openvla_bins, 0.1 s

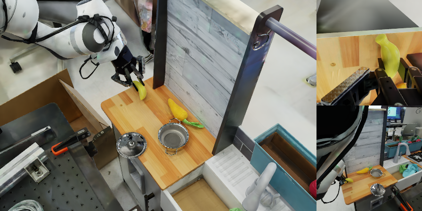R -72 -73 1139, 40 70 59, 75 -62 22, 24. Camera 884, 0 -62 -78

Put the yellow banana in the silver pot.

126 132 120 129 128 129 1
